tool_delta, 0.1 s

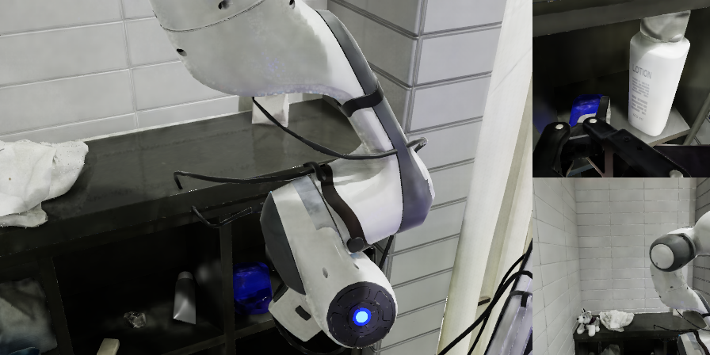R 72 554 737, -6 42 90, 100 1 6, 88. Camera 441, 0 51 86, 100 0 0

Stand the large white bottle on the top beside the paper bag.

R498504539501503498500
